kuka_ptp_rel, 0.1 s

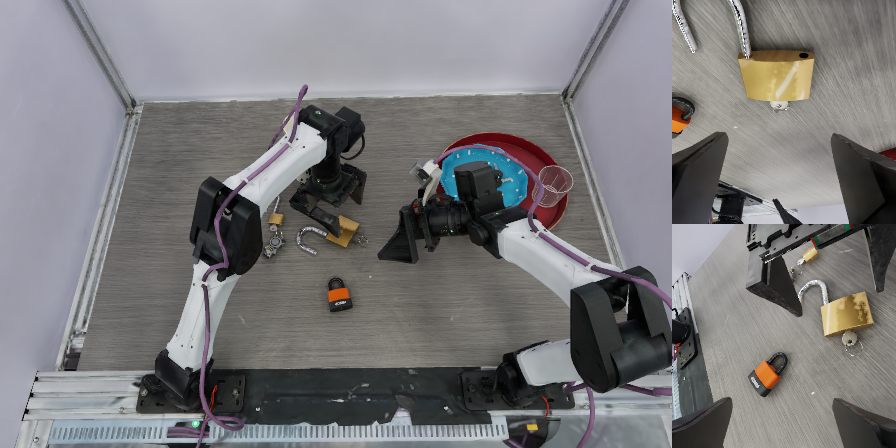R joints 19 79 44 -10 -51 -1, 252 -81 129, 18 88 -44, 73 -42 -54, 86. L joints -35 134 124 -81 2 -96, 347 10 81, -4 -2 -100, 87 -50 -2, 86. Camera -173 7 954, 49 2 -87, -1 -100 -3

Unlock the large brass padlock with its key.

R: GRIP(86.7)
L: PTP_REL {A1 0.00, A2 0.10, A3 0.09, A4 -0.04, A5 0.00, A6 0.00}
L: GRIP(86.8)
